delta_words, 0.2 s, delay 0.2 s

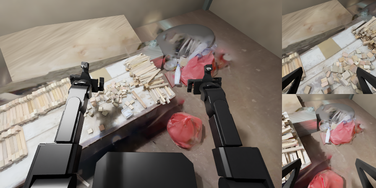R 305 518 384, 12 54 84, 99 -16 -3, 100. L -253 516 393, -10 54 84, 98 17 1, 99. Base. Camera 756, 1 86 51, 100 -1 0

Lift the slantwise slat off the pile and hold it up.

R right 0 tipaway 0 close 1 L right 0 tipaway 0 open 1 B520503487
